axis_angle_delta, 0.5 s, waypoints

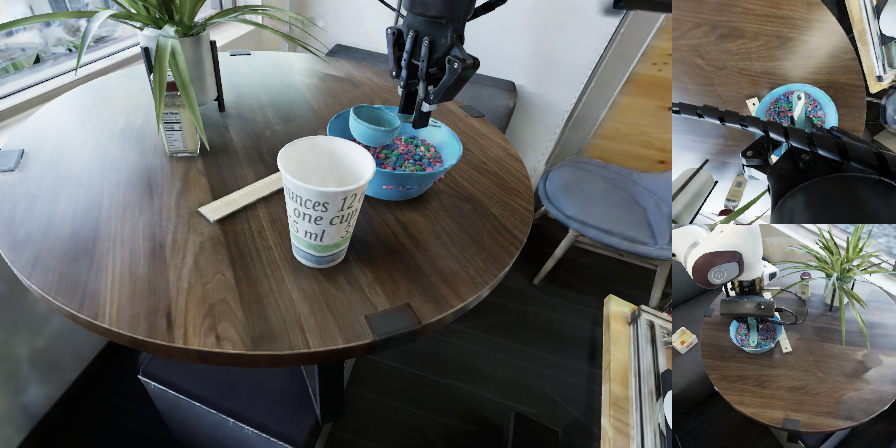R 559 60 94, -2 -3 -100, -86 50 0, 26. Camera 431 498 294, 33 -67 -67, -85 -51 9

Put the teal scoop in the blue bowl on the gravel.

position: 1.0 0.7 -2.7; rotation: 0.78 -0.52 -0.36 1.6; gripper: 0.4
